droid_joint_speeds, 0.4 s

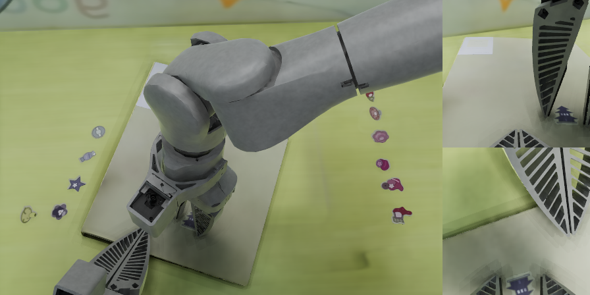R joints 22 -14 -111 -109 15 -42 58, 385 78 31, 4 6 -100, 64 77 7, 33. L joints 128 12 -5 -137 -3 12 -19, 362 147 28, 83 -37 -42, -41 -91 0, 0. Camera 34 55 817, 51 -3 -86, -6 -100 0

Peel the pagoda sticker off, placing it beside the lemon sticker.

[-0.01, 0.00, -0.01, 0.01, 0.00, 0.00, -0.01, 0.72, 0.00, 0.00, 0.00, 0.00, 0.00, 0.00, 0.00, 1.00]
